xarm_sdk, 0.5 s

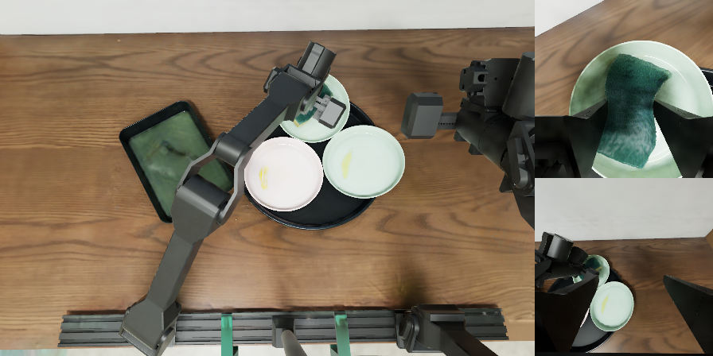R 358 -251 304, 77 1 -64, 0 -100 -1, 86. L 522 -59 46, 50 -21 -84, -50 -86 -8, 50. Camera 63 34 781, 33 1 -95, 0 -100 0
right.set_servo_cartesian([357.5, -250.6, 304.1, -178.9, -49.9, -0.6])
right.set_gripper_position(850)
left.set_servo_cartesian([521.7, -59.2, 45.6, -174.9, -32.4, -33.0])
left.set_gripper_position(499)

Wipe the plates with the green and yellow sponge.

right.set_servo_cartesian([357.5, -250.4, 304.2, -179.0, -49.9, -0.5])
left.set_servo_cartesian([504.2, -59.9, 85.3, -176.5, -32.2, -24.9])
left.set_gripper_position(103)
